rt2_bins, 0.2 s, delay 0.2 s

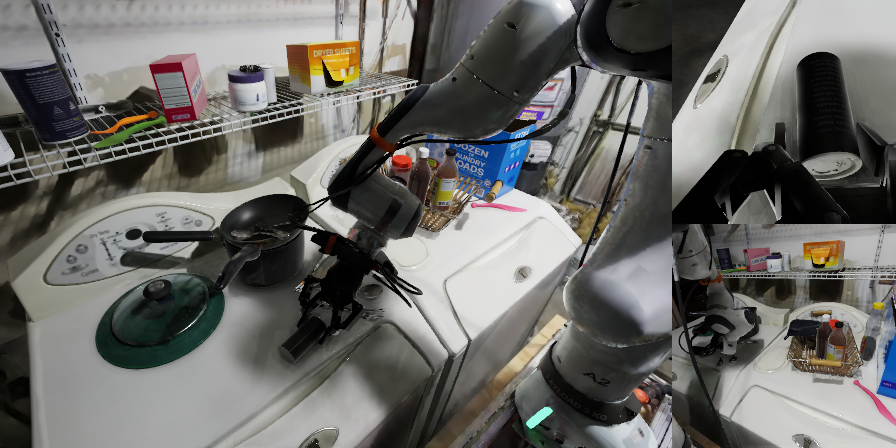R 353 312 11, -22 79 -57, 96 26 0, 56. Camera 13 526 557, 64 -50 -58, -60 -80 3

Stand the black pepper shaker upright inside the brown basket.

0 128 128 128 128 128 128 209
